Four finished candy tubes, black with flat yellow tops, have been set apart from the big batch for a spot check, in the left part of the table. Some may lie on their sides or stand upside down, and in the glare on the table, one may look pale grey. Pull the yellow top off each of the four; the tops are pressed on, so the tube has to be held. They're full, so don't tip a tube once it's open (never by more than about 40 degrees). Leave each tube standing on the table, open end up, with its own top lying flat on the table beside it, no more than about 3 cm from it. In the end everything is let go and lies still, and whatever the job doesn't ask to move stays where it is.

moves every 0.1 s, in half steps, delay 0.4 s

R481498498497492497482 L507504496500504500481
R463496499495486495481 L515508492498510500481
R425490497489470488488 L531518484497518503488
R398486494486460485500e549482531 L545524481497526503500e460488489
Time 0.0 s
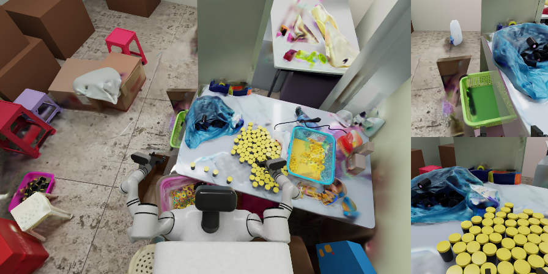C560 R592802392479557579596499527064e584765282 L436802395528556578595498468065e436765285

R380482496488452482500e554476547 L552528475496530501500e453484491
R385484493488448482500 L539528474497528505500
R380480496488446486500 L548528476499528502500
R376480497489446488500 L556528474498530500500
R373480496491446490500 L554526475498530499500e475490516
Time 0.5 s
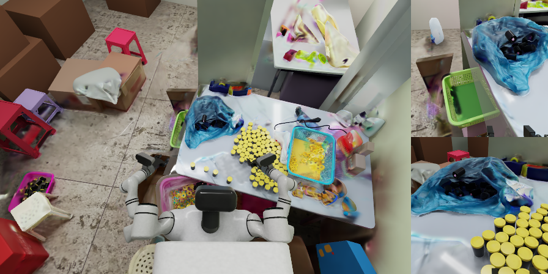C560 R573800391466566567587496549047e589763288 L445806392539558572588498453046e432764284

R373480494492444494500 L552526477500532500500e476488520
R373480494493444498500 L548526478502530500500
R373478496494446499500 L552526475501530498500
R375478493494448501500 L552524475501530498500
R379478492495448503500 L550522478501528498500
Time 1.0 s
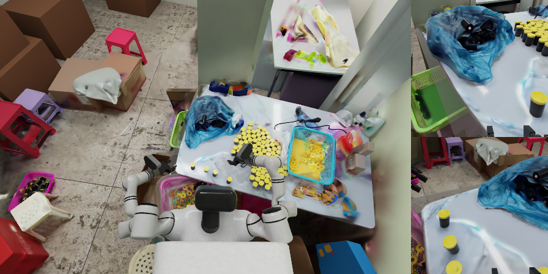C560 R542797389448576538553495584047e592755310 L458813385556560558572499431046e427762287

R408484493497462503500 L537516485501520498500
R436486497499476502500 L524510490501514498500
R470494497499488502500 L514502497500506498500
R487494499 L506500499
hold
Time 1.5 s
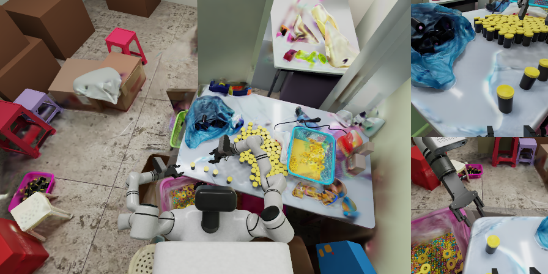C560 R512793387437577506509499600047e581742332 L470820379569558543552500415046e426761294

hold
hold
hold
hold
hold
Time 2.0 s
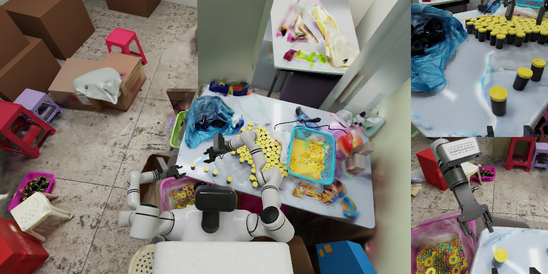C560 R506792387436577501501500600047e575737337 L473821378571557540549500413046e426761296

L508502506
L517504512
L539508526
L556514536
L558516537
L553518532
L541520523
L530518515
L519512510e499494515
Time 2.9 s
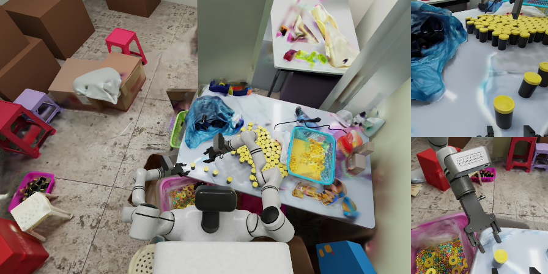C560 R506792387436576501501500600047e575737337 L480824384571558540549500413046e430761301

L512504507e494494510
L499502506
L497500505
hold
hold
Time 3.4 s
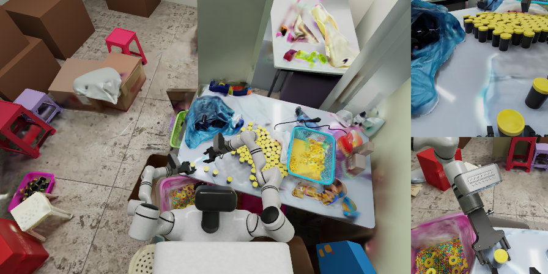C560 R506792387436576501501500600047e575737337 L488828388572558539548500412046e434761307

hold
L500498502502500500460
L500498500502500500460
L500500500500500500468
L500500500500500500472
L500500500500500500472
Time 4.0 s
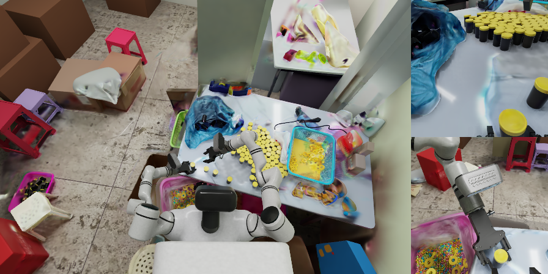C560 R506792387436576501501500600047e575737337 L488828388572558540549500413046e433761307

L500500500500500500472
L498490499
L497482497
R501510496 L497470488500508500490
R502518489 L498460482500512502490
R504544474 L508462471500524502490
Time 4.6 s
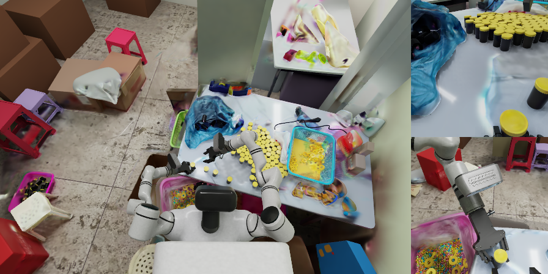C560 R506792387436576501501500600047e575738337 L488828389572557540549500413029e433760307

R506562466 L519472458500538502490
R507556468 L519478469500532500490
R503540477 L514484482500522500490
R502520489 L506494490498510500490
R501508496 L503496497
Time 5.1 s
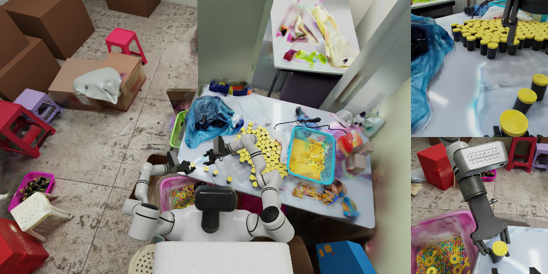C560 R506797383435576501501500600047e576741334 L489820384576557530537500407029e429759307

hold
hold
hold
R490502500
R478504501
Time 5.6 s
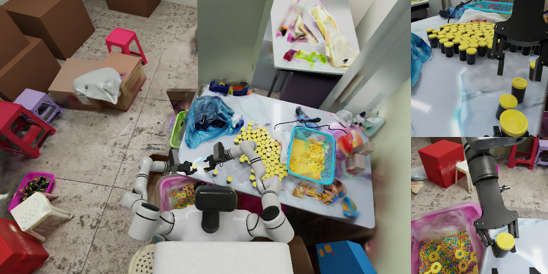C560 R506803379435576500501500600047e577746330 L492817380579557520525500403029e428756313

R453502501
R434500499
R434506498
R444512499
R465520498e487492507
R477524499e497494505
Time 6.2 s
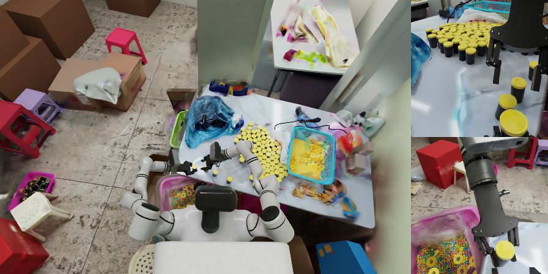C560 R500804380436576501502501600047e573746331 L492817380579557520525500403029e428756313

R493516504
R495508503
R496504499
hold
hold
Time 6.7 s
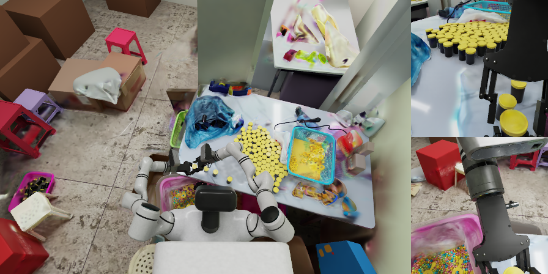C560 R490808380436576501501500600047e567744332 L492817380579557520525500403029e428756313

hold
R498500499500500502460
R498500500500500502460
R500500500500500500467
R500500502500500500473
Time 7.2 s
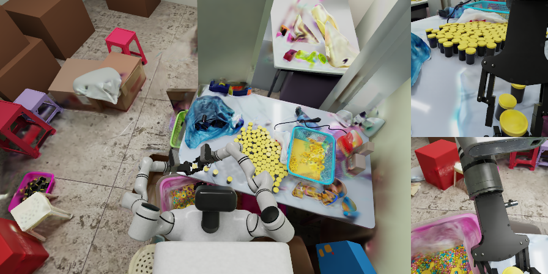C560 R490809380436576501502500600047e567744333 L492817380579557520525500403029e428756313

R500500502500500500473
R500500502500500500473
R500496502
R502492501
R500482502
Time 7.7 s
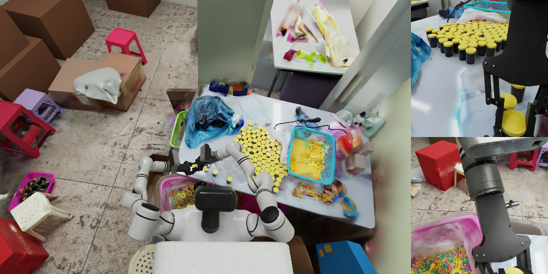C560 R489809380435576500501500600028e567744332 L492817380579558520525500403029e428756313

R500476502
R499470502 L496506501
R494466501 L492510500
R492464502e519488510 L489522498
R490464500e521486509 L485532499
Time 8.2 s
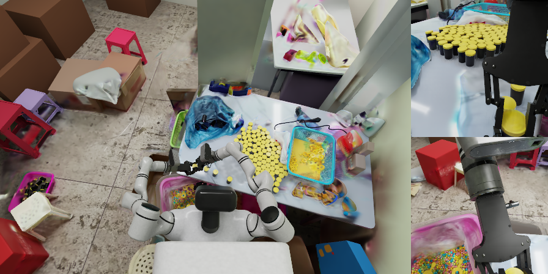C560 R490808380436577500501501600028e567744333 L492816380580557520524500403029e428756313

R484464504501502506490 L478542501498496507490
R481468505501504506490 L472550503498494507490
R487514505500518498490 L473518515502484500490
R479536507501530498490 L454510523500474500490
R466554504501538498490 L430510525500466500490
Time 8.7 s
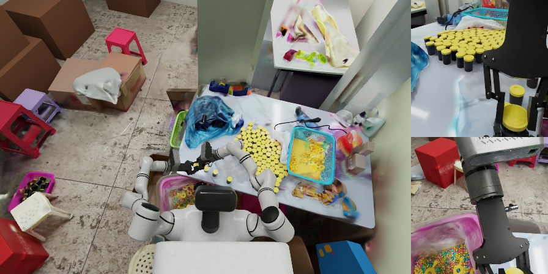C560 R492805380437578500502501600028e570742334 L494815380582554519523500403029e429756313

R461562507500546500490e488536466 L419508530501460498490
R464566505500538502490e487528472 L428512526501466498490
R473566507502528501490 L445510519501474498490
R486570503500516500490 L474510512501484498490
R490568492 L491512506500492498490
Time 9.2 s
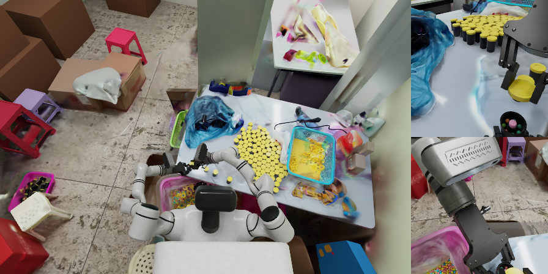C560 R484808383439577518529500596028e569748329 L480823384574558535542500409029e427758307

R497554495e497496505 L501510504
R497540495e501490512 L501506506
R501518504 L503504505
R502510501 L503500505
L501498506
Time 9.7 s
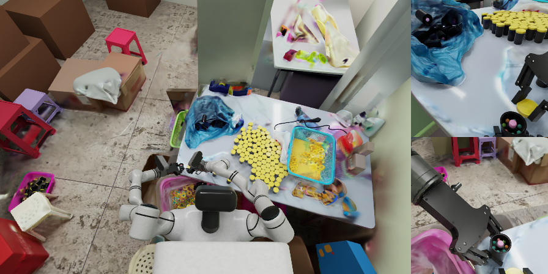C560 R480825384443577529545500589028e564753324 L470827387568558546556500417029e426760302

Re506494507 L501498504
R497500497e506494507 L501498504
L501498504
L501498504
hold
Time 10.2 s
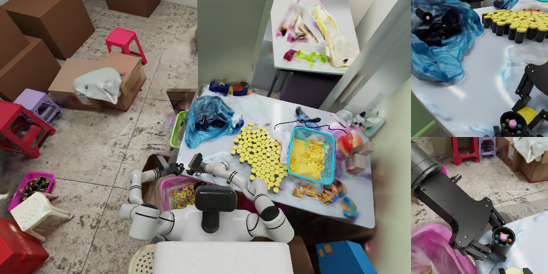C560 R480829384443577529545500589028e564752325 L470828387568557546556500417029e427760303

hold
hold
R500500500500500500519 L500498502500500500518
R500500500500500500519 L500500500500500500518
R500500500500500500515 L500500500500500500515
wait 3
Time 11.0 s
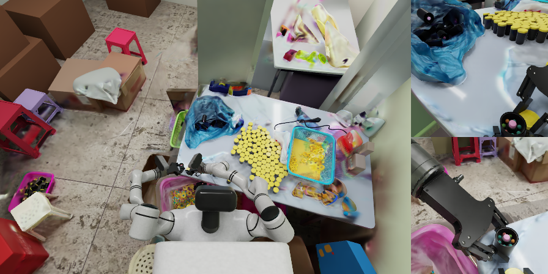C560 R480829384443577529545500589030e564751326 L470828387568557546557500418030e427760303

hold
R504490499 L493492496
R509480496 L487484491
R532462494501496498500 L479470472502502500500
R552446494501492494500 L475458457503502497500
R588440499500480490500e585452535 L497460443504500493500
R611440500497472486500e590436540 L522464437508500490500
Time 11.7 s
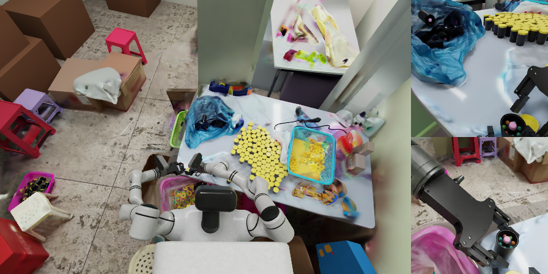C560 R479828383442577529545500589045e565751326 L470827387568557547557499418045e427760302

R633452507496470483500 L567486445509502486500
R632462503496464484500 L594504457508500484500
R622486501495468487500 L617518480506500484500
R606500503496474491500 L621528500507500486500e556516503
R567506498496484493500 L596526506505500488500e532508515
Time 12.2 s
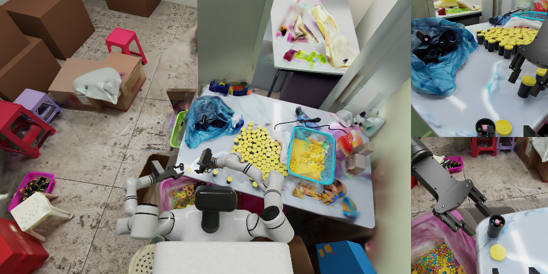C560 R498814381444581517528498596045e582743331 L471817376571550549556501417045e426762288

R539506501497492497500 L562516510502500493500
R512502499 L527508508
R506502501 L513500501
hold
hold
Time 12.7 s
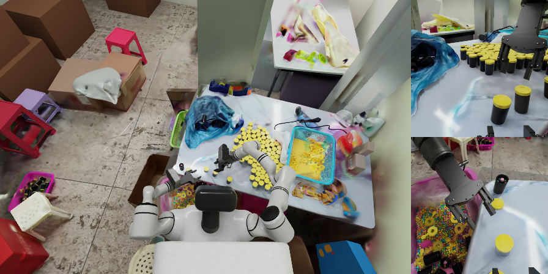C560 R523812381450587502503499600045e591734334 L496822373576538552556500417045e438766284

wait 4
R487502499 L507502504
R477504499 L512504507
R453508501 L525506517
R436514501 L534510523e496498528
R434518499 L539510526e496498534
R444522499 L531514525
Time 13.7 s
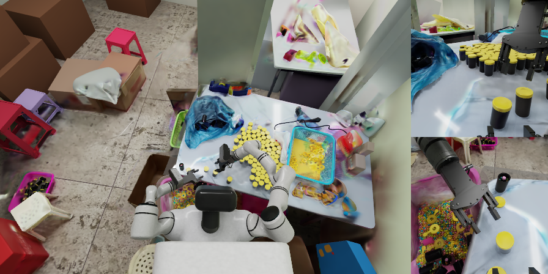C560 R523812381450586501502500600045e590734335 L499823374577538552556500417045e440766286

R465526500 L526516521
R479528499 L527512516
R491522498 L517508512
R495512497 L510504508e492496516
R498506500 L503502503e488496509
